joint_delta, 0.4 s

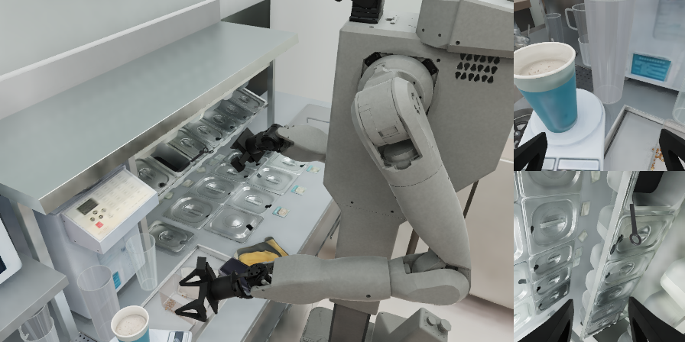R joints 5 -13 31 123 120 -32 78, 479 -121 292, 74 -32 -59, 65 12 75, 44. L joints -32 1 14 -111 10 7 -10, 414 406 159, 88 37 -29, 38 -93 -2, 89. Camera -34 1020 1061, 30 -77 -56, -93 -36 0

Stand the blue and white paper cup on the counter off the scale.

R578442474566479491488516 L551511529598538430441500
